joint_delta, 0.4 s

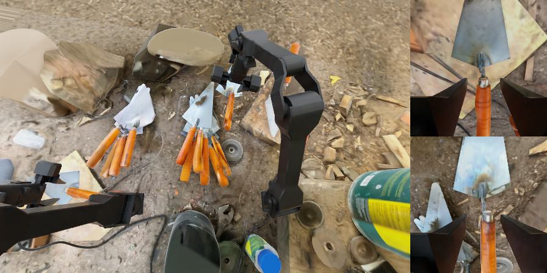R joints 12 137 106 -59 -2 26, 441 -124 87, 0 4 -100, -25 -97 -4, 50. L joints 82 100 51 -43 2 4, 42 488 93, 3 -5 -100, 98 -21 4, 49. Camera 65 15 695, 27 -4 -96, -1 -100 4

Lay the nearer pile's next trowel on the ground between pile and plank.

R497471509463500500499 L511464525440500511501
